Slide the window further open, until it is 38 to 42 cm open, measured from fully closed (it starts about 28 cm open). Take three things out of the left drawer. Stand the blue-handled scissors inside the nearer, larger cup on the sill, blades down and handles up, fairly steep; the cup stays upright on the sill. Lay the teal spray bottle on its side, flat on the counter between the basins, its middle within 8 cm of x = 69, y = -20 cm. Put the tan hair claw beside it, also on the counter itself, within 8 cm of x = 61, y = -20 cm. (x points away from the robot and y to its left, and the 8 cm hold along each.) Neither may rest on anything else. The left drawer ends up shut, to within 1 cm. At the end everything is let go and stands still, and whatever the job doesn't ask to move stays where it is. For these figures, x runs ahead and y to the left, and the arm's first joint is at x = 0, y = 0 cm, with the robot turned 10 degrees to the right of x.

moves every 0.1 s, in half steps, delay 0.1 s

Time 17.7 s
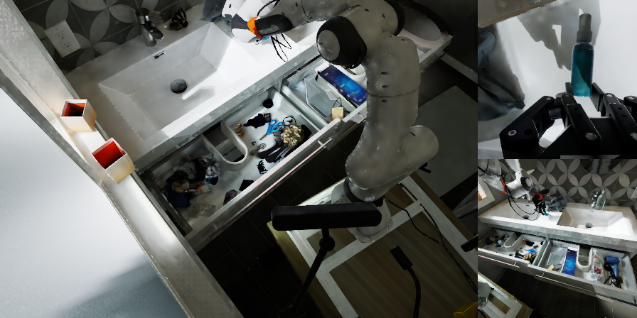C563 R521740500523594525542514410029e573635393

R491528523
R491528523
R493526522
R493520522
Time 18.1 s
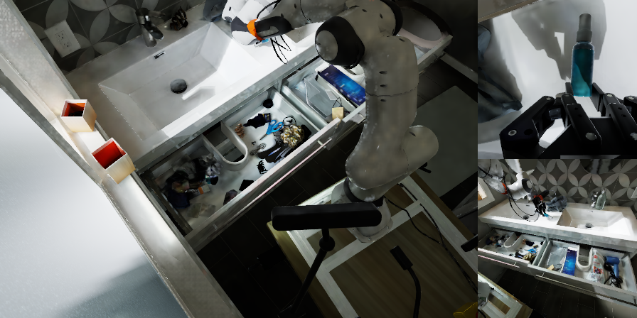C563 R520743500523594525542514410029e572637394

R494514523506500501490
R494508523506500501490
R493506522507500503490
R493506522506500501490
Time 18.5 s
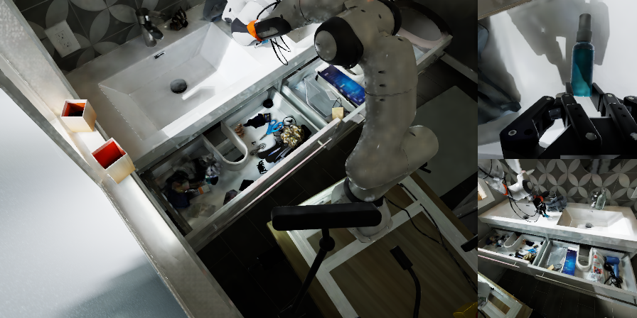C563 R520744500523594525542514410029e572637395

R494508520506500501490
R495508518
R494506513
R494504506
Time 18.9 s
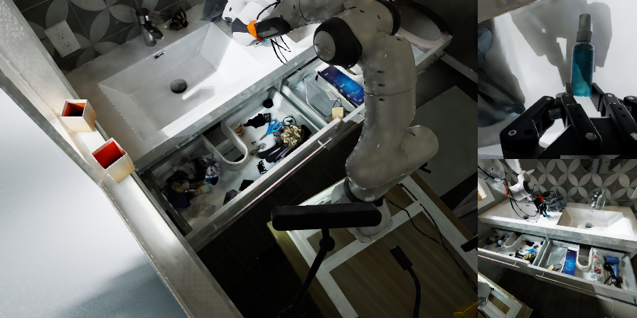C563 R520745502522594526542515411029e572638396

R497502502
hold
hold
hold
